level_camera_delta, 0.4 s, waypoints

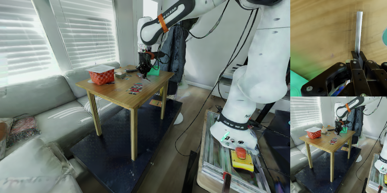R -1 272 730, 0 100 1, -80 1 -60, 7. Camera 302, 1 52 86, 100 -1 0

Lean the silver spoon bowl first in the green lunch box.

R515416505499499500493
